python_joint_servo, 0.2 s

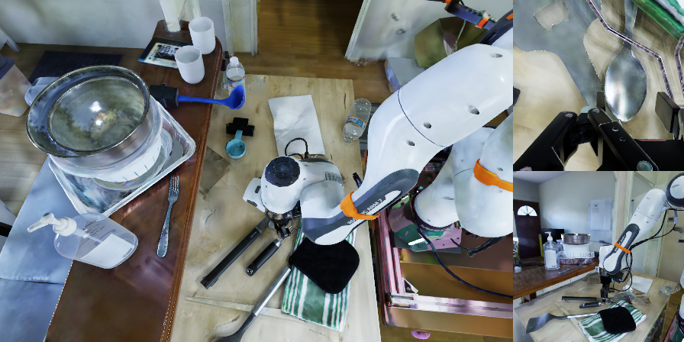R joints -9 7 16 -147 -1 153 -17, 438 62 25, -3 2 -100, -42 91 3, 53. Camera 475 308 862, 4 -45 -89, -100 -9 0
arm.servo_j([-0.154, 0.117, 0.278, -2.570, -0.014, 2.672, -0.298])
arm.gripper.move(0.053)

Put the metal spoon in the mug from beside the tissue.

arm.servo_j([-0.145, 0.130, 0.260, -2.604, -0.083, 2.741, -0.237])
